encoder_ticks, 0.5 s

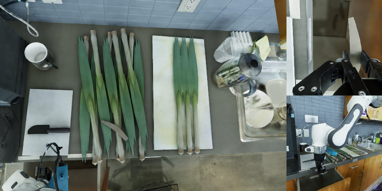R joints 12 21 38 -130 -22 143 -20, 339 410 130, 0 -1 -100, -100 9 0, 25. Camera 489 141 998, 15 -16 -97, -16 -98 14
2185,2287,2476,574,1803,3676,1822,25

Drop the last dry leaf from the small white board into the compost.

2191,2295,2473,588,1804,3676,1819,0
